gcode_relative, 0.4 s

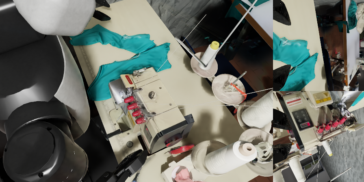R 180 -228 180, 95 29 -14, 25 -40 88, 33. L 380 434 177, 75 -33 -57, -38 -93 4, 92. Camera 89 -356 834, 24 45 -86, 88 -48 0

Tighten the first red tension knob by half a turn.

T1 G91 G1 X-2.4 Y18.9 Z0.9 A-4.1 B-4.0 C1.9 S31.7
